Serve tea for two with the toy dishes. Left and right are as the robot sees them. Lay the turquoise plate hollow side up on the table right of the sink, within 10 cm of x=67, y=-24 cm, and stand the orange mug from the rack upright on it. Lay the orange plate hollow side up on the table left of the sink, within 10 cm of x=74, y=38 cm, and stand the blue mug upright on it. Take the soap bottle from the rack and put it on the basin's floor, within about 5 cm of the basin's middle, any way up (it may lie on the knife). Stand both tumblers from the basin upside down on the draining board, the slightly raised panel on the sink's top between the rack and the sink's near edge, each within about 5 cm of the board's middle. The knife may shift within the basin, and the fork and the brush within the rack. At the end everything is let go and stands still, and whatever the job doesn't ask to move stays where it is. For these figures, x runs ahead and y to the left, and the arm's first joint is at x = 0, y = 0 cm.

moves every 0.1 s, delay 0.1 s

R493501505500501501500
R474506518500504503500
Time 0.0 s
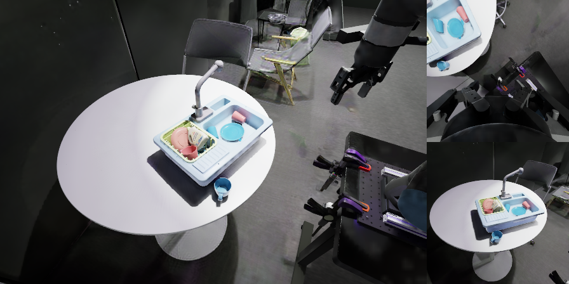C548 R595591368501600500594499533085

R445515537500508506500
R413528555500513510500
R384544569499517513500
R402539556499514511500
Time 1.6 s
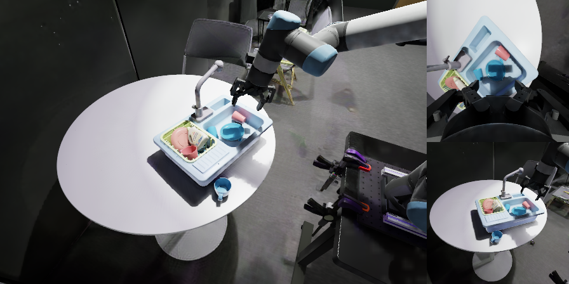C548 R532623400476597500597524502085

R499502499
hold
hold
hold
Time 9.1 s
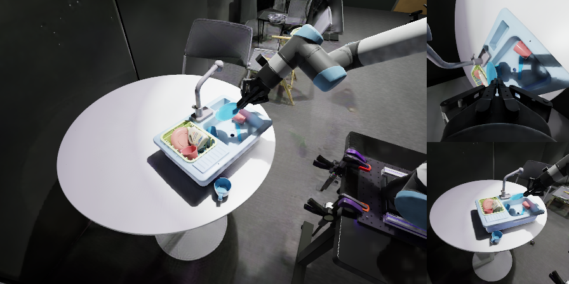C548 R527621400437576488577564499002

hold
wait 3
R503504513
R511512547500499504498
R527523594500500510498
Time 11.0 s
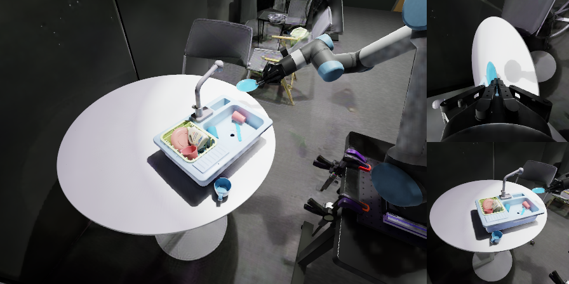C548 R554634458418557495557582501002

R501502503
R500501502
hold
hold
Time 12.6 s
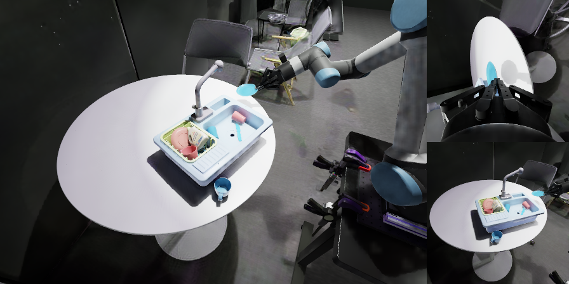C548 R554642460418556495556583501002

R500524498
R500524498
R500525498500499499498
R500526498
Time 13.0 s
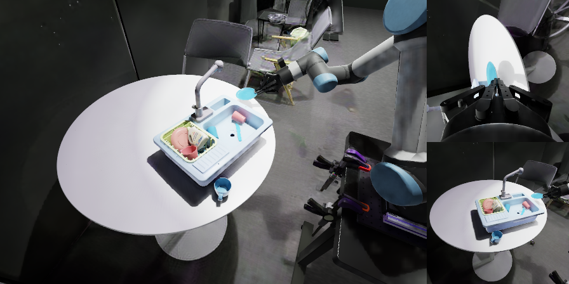C548 R554648460418556495556583501002

R500526498
R500526499
R500523499
R499521499
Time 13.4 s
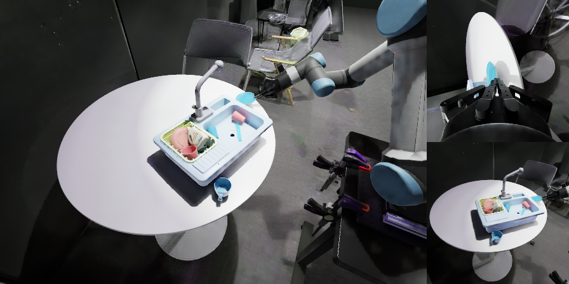C548 R554654460418557494557582501002

R499519499
R499515500
R499511500
R500508500
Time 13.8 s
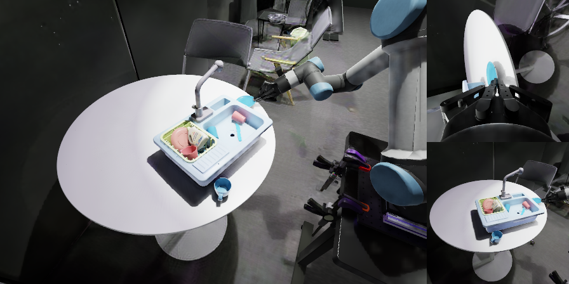C548 R554658459418557494557582501002

R500506500
R500504499
R500503499
R500502500501500500517
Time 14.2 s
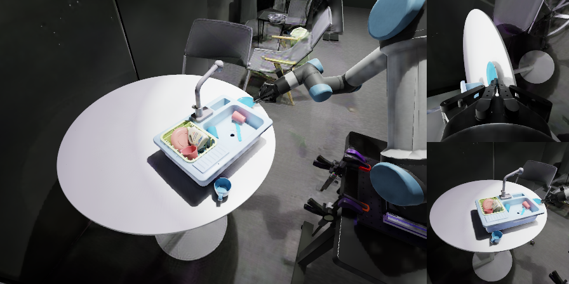C548 R554660459418557494557582501002

R499502500501500500517
R500502499501500500517
R500501499500500500517
hold
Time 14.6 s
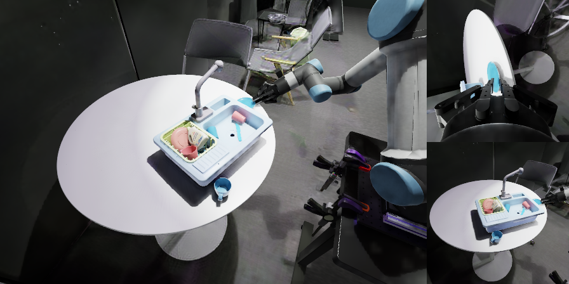C548 R554660460418557494557582502017

hold
R504500499
R509500500
R512500500
R515499501
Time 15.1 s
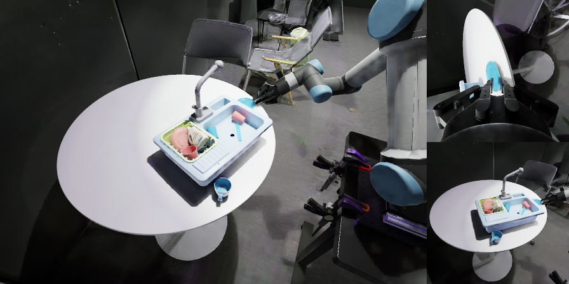C548 R554661459418557494557582501019

R513498502
R512491502
R511485502
R511479502
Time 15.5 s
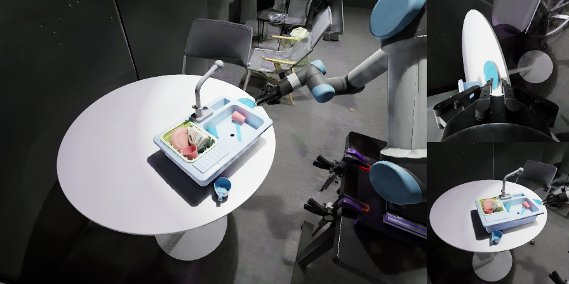C548 R558661459418557494557582501019

R509480502
R509479502
R509478502
R507482502
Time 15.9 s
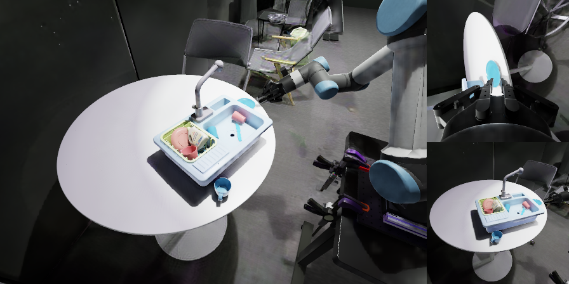C548 R560657459418557494557582501019

R505486502
R503490502
R502493502
R501495502
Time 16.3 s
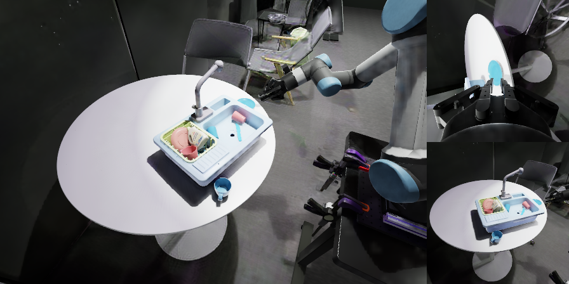C548 R561654459418557494557582501019

R501497501
hold
hold
hold
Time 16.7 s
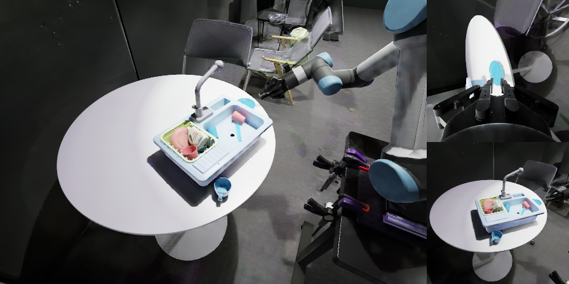C548 R562653460418557494557582501019

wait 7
R497500497499500499500
R489494491497499497500
R477486481493498494500
R464474468489497490500
R452462454486495486500
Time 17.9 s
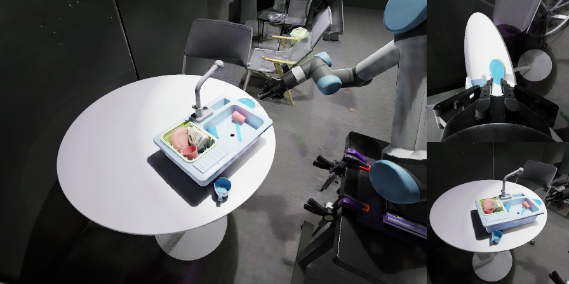C548 R560653458419558493558582500019

R444449437483494481500
R439438420482494477500
R440428403481493474500
R455441420486495479500
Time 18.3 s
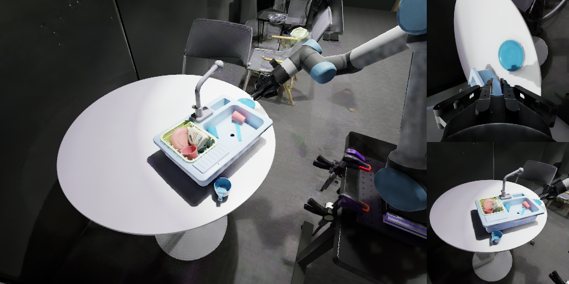C548 R547643444429567480570571492019

R461436410487495478500
R469431401489495476500
R478444420492496481500
R484438410492496479500
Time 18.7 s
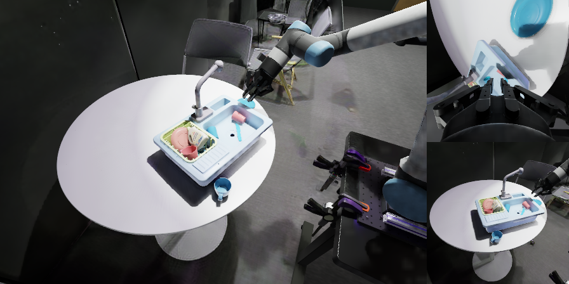C548 R536628422444576468583555487019

R492435404494495478500
R498431399494495477500
R504433400496495478500
R509440412497496481500
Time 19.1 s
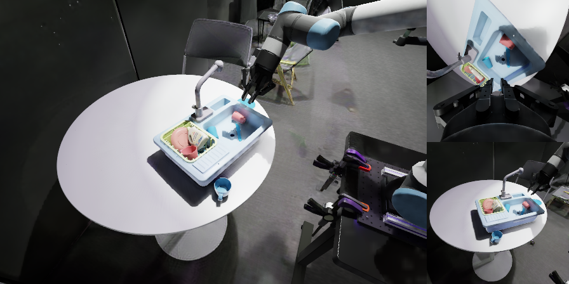C548 R533614400460583461592538487019

R510453433499497486500
R508468456500498491500
R505479475500499495500
R503487487
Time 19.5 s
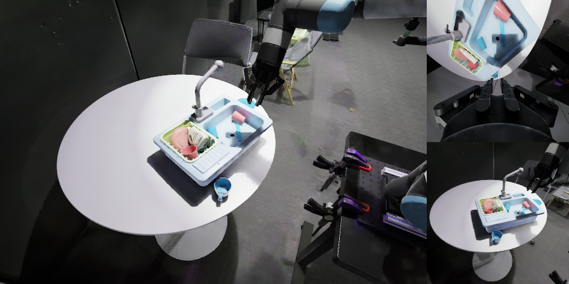C548 R535603382473586458596525489019

R501492494
R501494497
R500495499
R500495499
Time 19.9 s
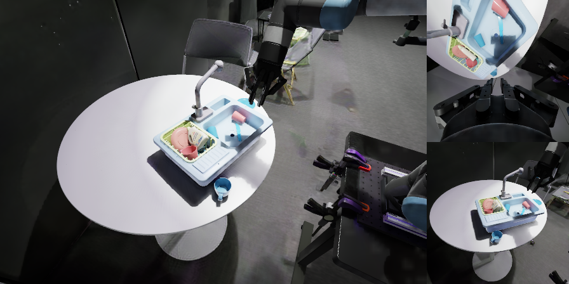C548 R535601380474587457597524489019

R500497500
R500498500
hold
hold
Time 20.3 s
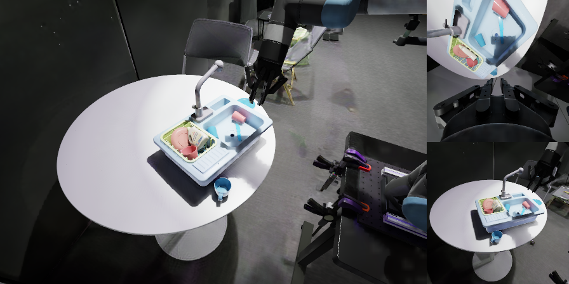C548 R535600380474587458597524489019

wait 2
R495503501500500498500
R480508503500499495500
R459517505500498490500
R434531503501497484500
R412547498502496479500
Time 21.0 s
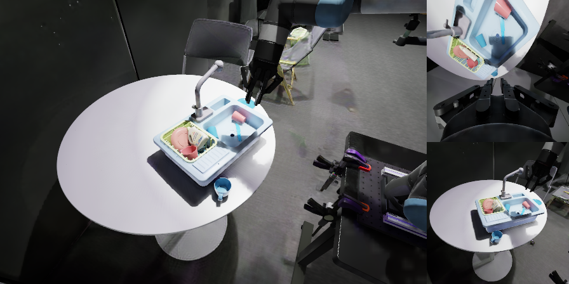C548 R531601380477588458597521490019

R396563489504496476500
R416555488504497480500
R414565479505496480500
R420570472506496481500
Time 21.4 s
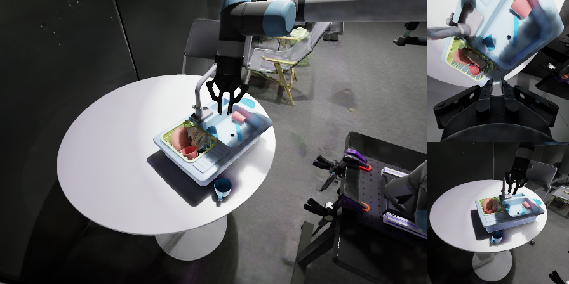C548 R510613379494591460600504494019

R425571467507496483500
R440562470506497486500
R459546477504498490500
R476530485503499494500
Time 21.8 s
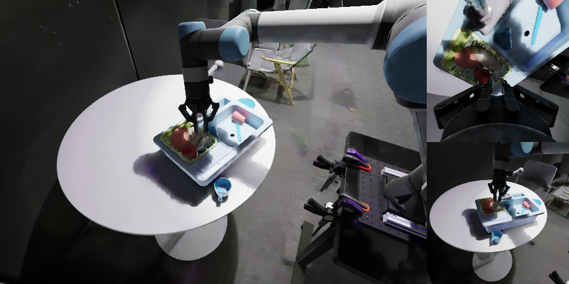C548 R492627373508593465599490496019

R488518491501499496500
R495511496
R498507498
R499506499
